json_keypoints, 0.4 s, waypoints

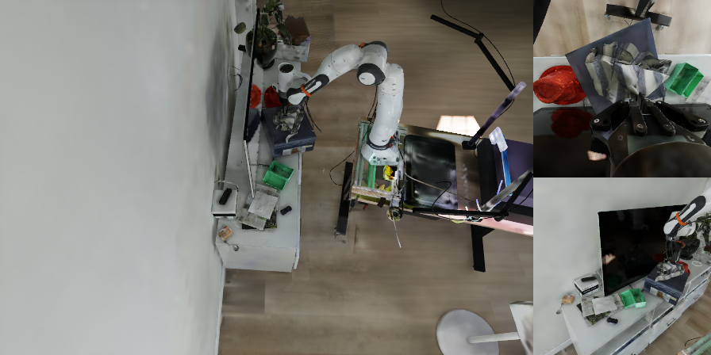R 543 -72 759, -2 1 -100, -17 99 1, 12. Camera 308 1256 2320, 13 -49 -87, -97 -25 0
{"arm": {"points": [545.7, -72.6, 879.4, 545.6, -87.9, 759.3, 540.0, -55.9, 759.6]}}

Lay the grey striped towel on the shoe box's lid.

{"arm": {"points": [545.4, -75.2, 866.7, 547.0, -85.7, 746.8, 543.3, -65.9, 746.7]}}
